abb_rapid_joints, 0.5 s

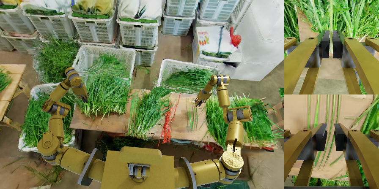R joints -23 52 56 -44 45 104 -3, 578 -463 109, -1 -2 -100, 16 -99 2, 13. L joints 12 50 -40 -81 -73 121 -55, 478 473 205, 0 1 -100, 10 -100 -1, 5. Camera -128 2 1420, 50 2 -86, 8 -100 3
T_ROB_R: MoveAbsJ [-23.0,51.7,56.1,-44.5,44.8,103.8,-2.6], vmax, fine, tool0;
T_ROB_R: g_MoveTo 13.4;
T_ROB_L: MoveAbsJ [12.0,50.5,-39.8,-81.2,-73.1,121.2,-54.6], vmax, fine, tool0;
T_ROB_L: g_MoveTo 4.9;

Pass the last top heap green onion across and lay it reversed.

T_ROB_R: MoveAbsJ [-19.1,59.9,43.8,-71.7,46.6,112.6,-16.7], vmax, fine, tool0;
T_ROB_R: g_MoveTo 30.8;
T_ROB_L: MoveAbsJ [10.5,59.0,-42.6,-82.0,-78.4,119.0,-62.3], vmax, fine, tool0;
T_ROB_L: g_MoveTo 1.2;
